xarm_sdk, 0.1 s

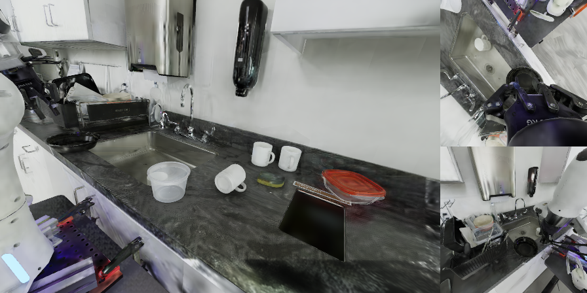R 377 -215 159, -20 -28 -94, 63 70 -34, 40. Camera -461 -2 336, 48 -80 -35, -84 -54 10
arm.set_servo_cartesian([377.1, -214.8, 158.9, -160.1, 2.3, 138.7])
arm.set_gripper_position(401)

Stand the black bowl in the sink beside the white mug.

arm.set_servo_cartesian([425.4, -209.3, 136.1, -158.8, 1.4, 142.3])
arm.set_gripper_position(399)
